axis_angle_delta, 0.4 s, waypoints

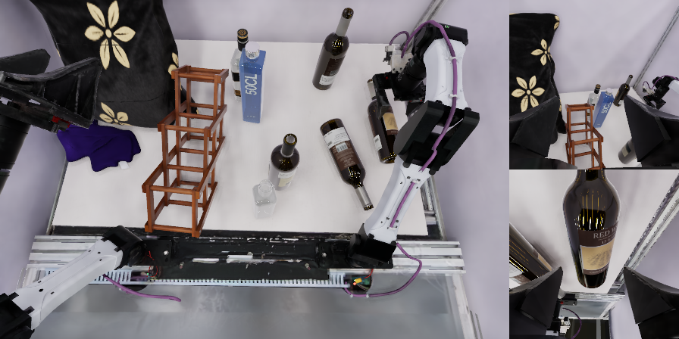R 408 -434 105, -1 1 -100, 12 -99 -1, 84. L 208 219 547, 94 -29 19, -33 -92 21, 84. Camera -32 -23 830, 33 0 -94, 1 -100 0

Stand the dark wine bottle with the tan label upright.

right position: 1.1 -0.1 -1.6; rotation: -0.23 -0.91 -0.34 3.6; gripper: 8.4
left position: 0.0 0.0 0.0
